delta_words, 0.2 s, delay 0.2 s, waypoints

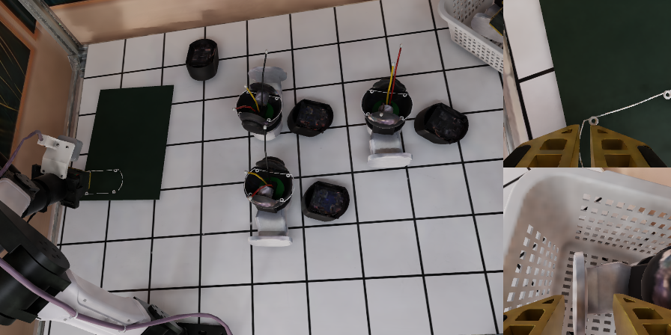R 301 763 582, -38 79 48, 62 -17 77, 32. L -532 840 364, 11 81 58, 95 9 -31, 4. Camera 877, -19 91 38, 98 20 0

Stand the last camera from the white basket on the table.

R right 1 down 28 near 2 tipnear 3 close 1 L up 30 away 6 tipaway 3 cw 1 tipleft 1 close 4
